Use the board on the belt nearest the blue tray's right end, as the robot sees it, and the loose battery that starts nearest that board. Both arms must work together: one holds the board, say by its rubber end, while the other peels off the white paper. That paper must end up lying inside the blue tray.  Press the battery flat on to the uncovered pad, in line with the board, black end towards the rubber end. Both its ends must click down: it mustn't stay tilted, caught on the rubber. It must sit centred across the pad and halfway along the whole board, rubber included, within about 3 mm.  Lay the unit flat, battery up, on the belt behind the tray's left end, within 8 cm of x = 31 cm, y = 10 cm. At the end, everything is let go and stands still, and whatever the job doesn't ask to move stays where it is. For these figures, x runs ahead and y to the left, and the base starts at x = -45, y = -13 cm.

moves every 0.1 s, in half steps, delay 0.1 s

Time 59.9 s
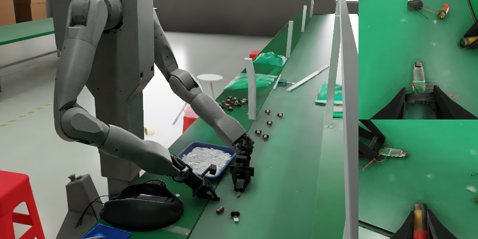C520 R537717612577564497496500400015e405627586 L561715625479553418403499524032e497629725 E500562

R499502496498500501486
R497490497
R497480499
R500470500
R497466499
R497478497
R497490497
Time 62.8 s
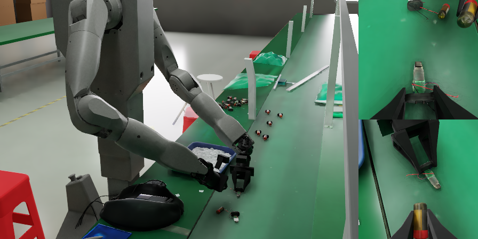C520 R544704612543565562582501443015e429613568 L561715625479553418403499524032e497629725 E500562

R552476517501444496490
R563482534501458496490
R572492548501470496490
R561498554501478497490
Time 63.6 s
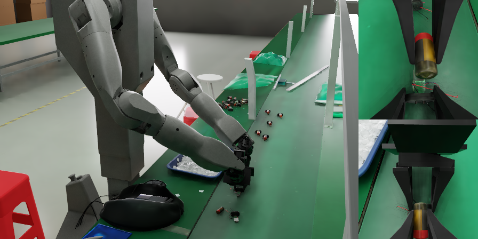C520 R559703624518564574597499477015e455614580 L561715625479553418403499524032e497629725 E500562

R500520500
R502508506
R503500510
R503496510
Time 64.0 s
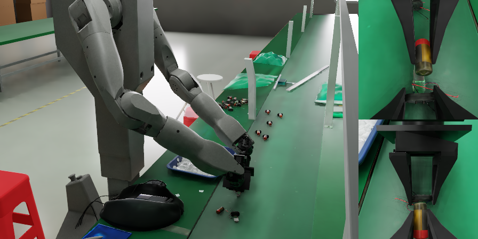C520 R559707622518565574597500476015e456615582 L561715625479553418403499524032e497629725 E500562

R502498508
R504498505
R504498505
R502498506
hold
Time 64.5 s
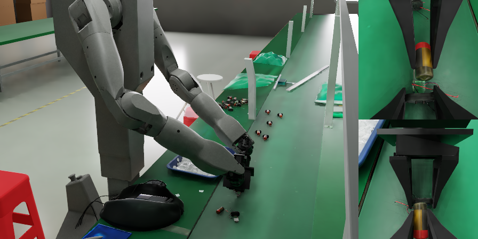C520 R559707623518565574597500477015e457615582 L561715625479553418403499524032e497629725 E500562

hold
hold
R504502501
R509506501
R509508503
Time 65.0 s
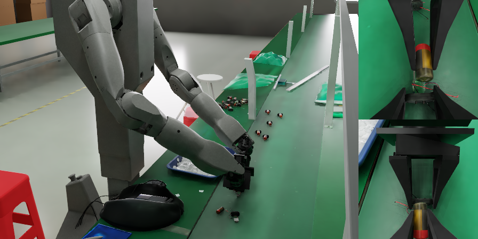C520 R559708623518565574597500477015e457615583 L561715625479554418403499524032e497629725 E500562

R508506504
R505506503
R502508499
R502504499
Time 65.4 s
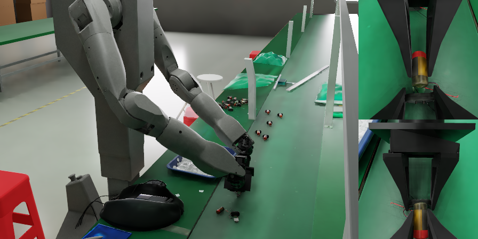C520 R560710623518565574597500477015e459616585 L561715625479554418403499524032e497629725 E500562

hold
R502496499
R502496499
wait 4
R500506500
R500512500
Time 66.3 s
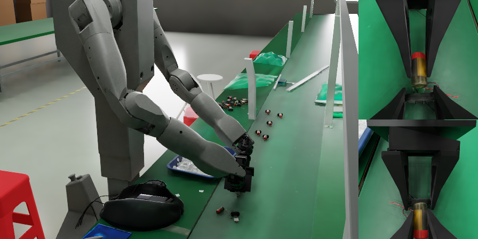C520 R560710623518565574597499477015e459616586 L561715625479554418403499524032e497629725 E500562

R501518502
R500518506
R498516507
R497516505
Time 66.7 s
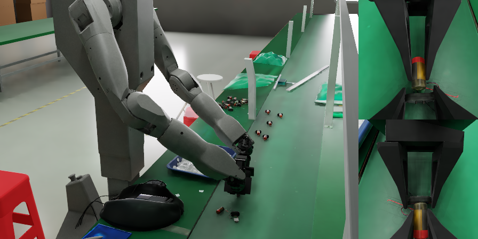C520 R560713624518565574597499477015e461617588 L561715625479554418403499524032e497629725 E500562

R496518499
R493520498
R489522499
R489522499
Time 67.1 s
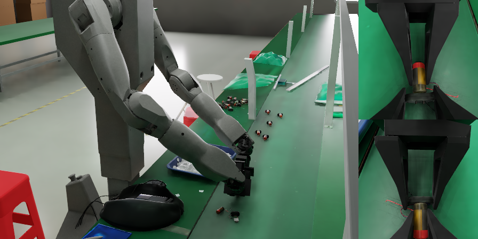C520 R560715624518564575597499478015e462617590 L560715625479554418403499524032e497629725 E500562

R491516499
R493514498
R491514499
R493514498
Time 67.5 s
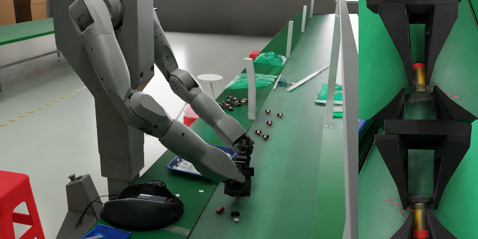C520 R560715624518564575598498478015e462617590 L561715625479554418403500524032e497629725 E500562

R491514499
R491514499
R493514498
R493514498
R491514499
R491514499
R492514496
R492514496
R491514499
R495506497
R499500498
R499500498499500503514
R499500498500500500513
R498500501500500500512
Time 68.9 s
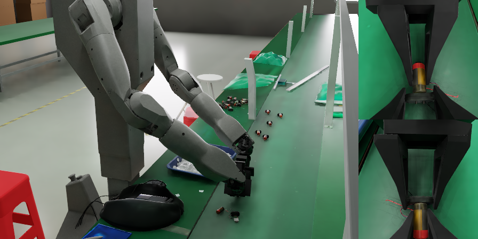C520 R560715624518564575598499478021e462617590 L560715626479554418403499525032e497629725 E500562

R496502499
R495488491
R493472485
R488458464
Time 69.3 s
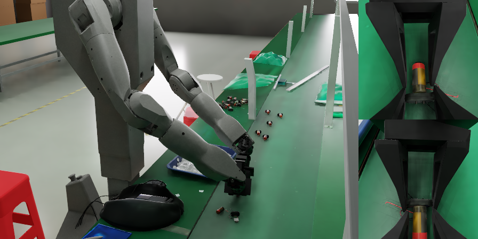C520 R560712625517564575598499479027e461616587 L560715626479554418403499525032e497629725 E500562

R485452446
R486454442 L504486507
R485456446 L506472513
R488466462 L514460531
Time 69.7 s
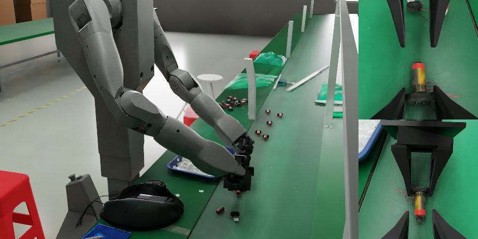C520 R558703615517565574598499479027e456613579 L561712625479554418403500525032e497629728 E500562

R491474473 L522464554
R495488485 L534476588
R498494494 L545482607
L553490626502492499490
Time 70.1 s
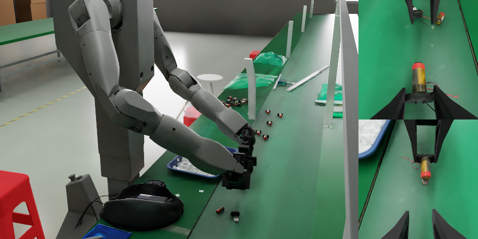C520 R557700611517565574598499478027e453611575 L565705635478553418403500526032e497631737 E500562

L555494633502488499490
L552500635502484499490
L550506631502482499490
L550506631500482500490
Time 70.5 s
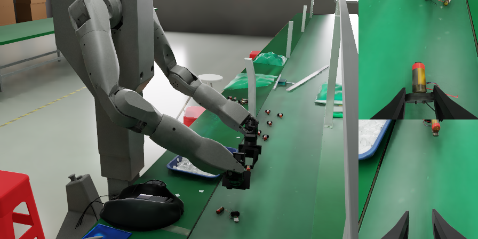C520 R557700612517565574598499478027e453611575 L577704662487554417401500516032e497630754 E500562

L550508631501482502490
L551506626500480500490
L550506623502482499490
L538522605503488501490
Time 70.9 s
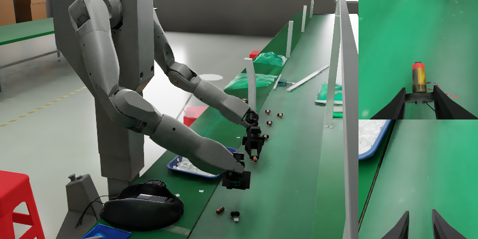C520 R557700612517565574598499478027e453611575 L586704683496553415400500504032e496629763 E500562

L532534586501492502490
L524536562
L522526537
L517516513
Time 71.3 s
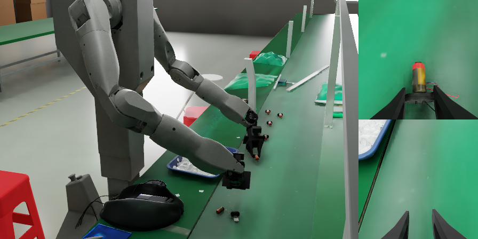C520 R557700612517565574598499478027e453611575 L591712702500555416400499499032e499627765 E500562

L511510501
L504510494
L500512494
L501508496
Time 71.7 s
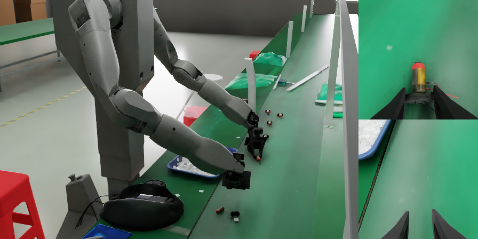C520 R557700612517565574598499478027e453611575 L593714702501554416400499498032e502626762 E500562

L501500496
L501498496
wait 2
L499500498500500500518
L499500498500500500518
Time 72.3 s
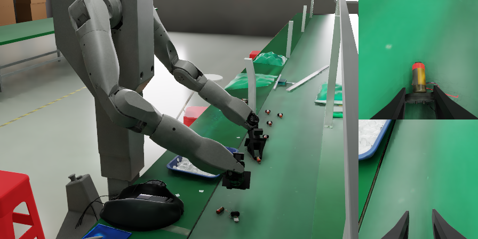C520 R557700612517565574598499478027e453611575 L593715702501554416400499498032e503626761 E500562

L500500500500500500516
hold
hold
hold
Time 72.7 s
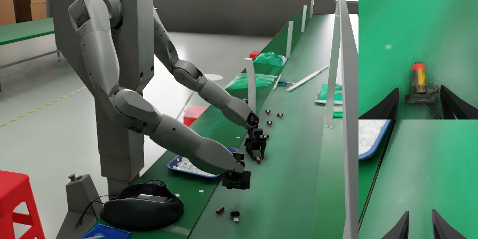C520 R557700612517565574598499478027e453611575 L593715702501554416400499498048e502626762 E500562

hold
L499482511
L500464521
L499446536
L502442560
L497452558
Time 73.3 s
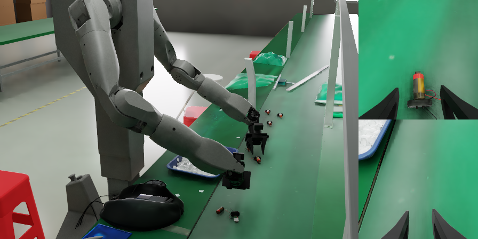C520 R557700612517565574598499478027e453611575 L593705704500553415400500499048e499626769 E500562

L498462545
L497480522
L499494509
L497502503
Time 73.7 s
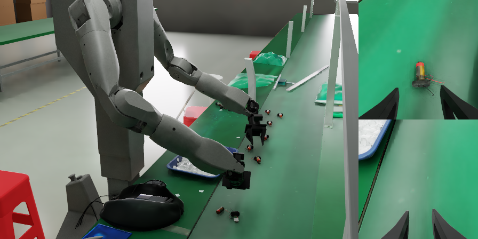C520 R557700612517565574598499478027e453611575 L594700711501554416400500499048e496625776 E500562

hold
hold
hold
hold
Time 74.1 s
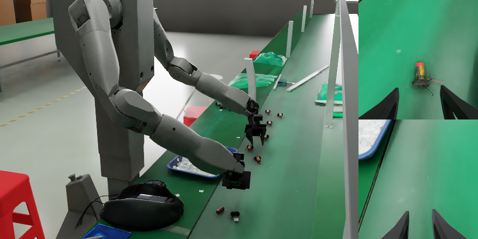C520 R557700612517565574598499478027e453611575 L594700711501554416400500499048e496625776 E500562

hold
hold
hold
hold
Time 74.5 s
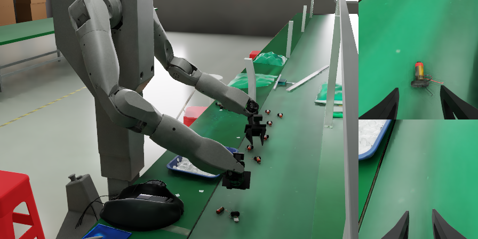C520 R557700612517565574598499478027e453611575 L593700711501553416400500499048e496625776 E500562

hold
hold
hold
hold
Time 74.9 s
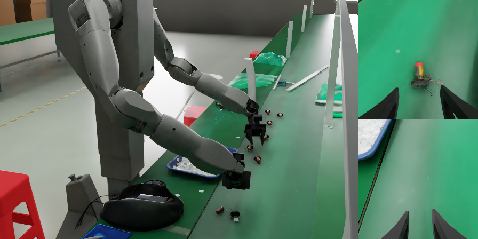C520 R557700612517565574598499478027e453611575 L593700711501553416400500499048e496625776 E500562

done
